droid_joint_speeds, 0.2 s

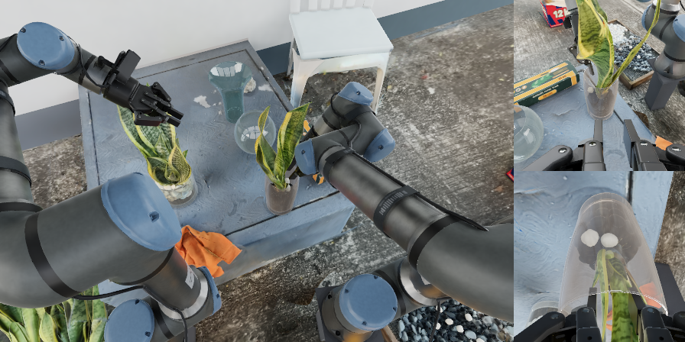R joints -74 -82 -123 -62 120 93, 387 -158 491, -11 49 -87, -97 -22 0, 30. L joints -66 -93 -81 -136 51 141, 443 143 708, -20 -78 -60, -97 24 2, 20. Camera -104 -25 1251, 55 -3 -83, -10 -99 -3

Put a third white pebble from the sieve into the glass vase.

[-0.13, 0.09, 0.23, -0.40, 0.00, -0.15, 0.66, 0.00, 0.00, 0.00, 0.00, 0.00, 0.00, 0.76]
